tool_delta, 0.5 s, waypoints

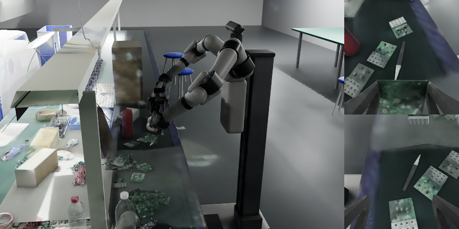R -78 703 1955, 9 57 -82, -99 0 -11, 76. L -92 712 1733, 5 55 83, 98 13 -14, 54. Camera 828, 0 34 94, 100 0 0

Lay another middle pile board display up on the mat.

R528519546499528500501 L515494504510529491490
